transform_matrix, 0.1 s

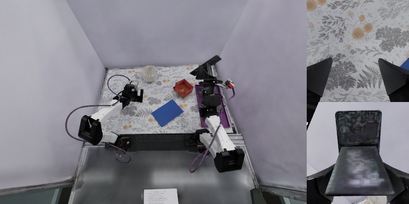R 306 -290 428, 84 -18 51, 28 -66 -70, 76. L 336 158 126, 70 -17 -69, -24 -97 0, 93. Camera -179 -20 952, 49 4 -87, -3 -100 -6
right matrix: -0.458 0.280 0.843 0.306 -0.729 -0.661 -0.176 -0.290 0.508 -0.696 0.507 0.428; gripper: 0.076
left matrix: 0.670 -0.237 0.704 0.336 -0.162 -0.972 -0.172 0.158 0.725 0.001 -0.689 0.126; gripper: 0.093

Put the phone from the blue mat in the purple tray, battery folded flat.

right matrix: -0.473 0.235 0.849 0.288 -0.727 -0.649 -0.225 -0.300 0.498 -0.724 0.478 0.453; gripper: 0.058
left matrix: 0.670 -0.236 0.704 0.336 -0.162 -0.972 -0.171 0.158 0.725 0.000 -0.689 0.126
